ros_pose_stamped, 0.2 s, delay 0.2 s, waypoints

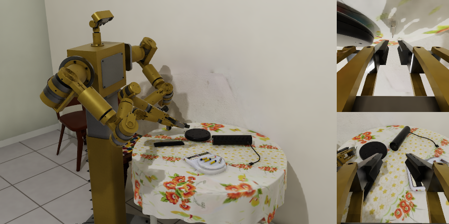R 404 32 172, 57 61 -55, 73 -68 0, 48. L 352 326 43, 54 75 -40, -81 58 0, 19. Camera 929 -1620 875, -32 88 -34, 94 34 0
right_pose: {position: {x: 0.4041, y: 0.0321, z: 0.1723}, orientation: {x: -0.807, y: -0.353, z: -0.434, w: 0.189}}
right_gripper: {position: 0.0480}
left_pose: {position: {x: 0.3523, y: 0.3264, z: 0.0431}, orientation: {x: -0.380, y: 0.744, z: 0.252, w: 0.489}}
left_gripper: {position: 0.0192}

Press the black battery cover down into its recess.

right_pose: {position: {x: 0.4040, y: 0.0321, z: 0.1721}, orientation: {x: -0.807, y: -0.354, z: -0.434, w: 0.188}}
right_gripper: {position: 0.0497}
left_pose: {position: {x: 0.3403, y: 0.3065, z: 0.1202}, orientation: {x: -0.376, y: 0.749, z: 0.249, w: 0.485}}
left_gripper: {position: 0.0503}
